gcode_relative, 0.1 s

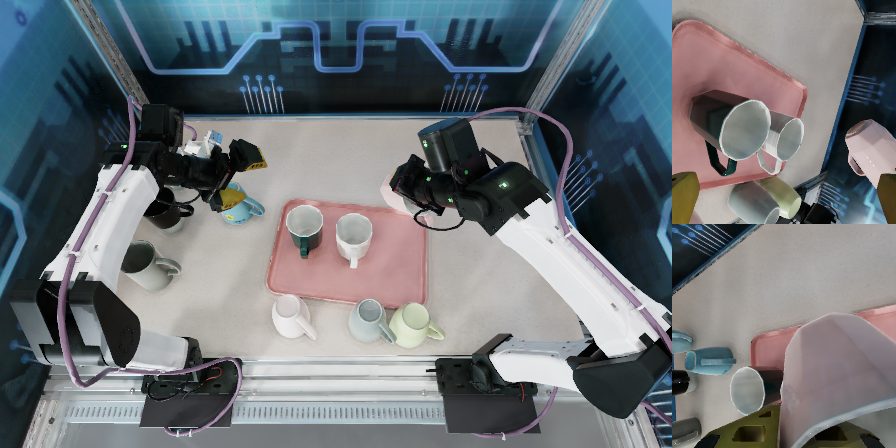R 298 -116 284, 60 34 -72, -18 -82 -54, 6. L 332 174 248, 32 -71 -63, 24 -58 77, 93. Camera -115 0 850, 50 1 -87, 0 -100 -1

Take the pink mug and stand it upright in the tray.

T1 G91 G1 X0.6 Y-3.3 Z-6.1 A-0.8 B3.3 C-2.5 S0.0
T2 G91 G1 X0.4 Y0.6 Z-0.7 A0.5 B-0.7 C-0.1 S92.9
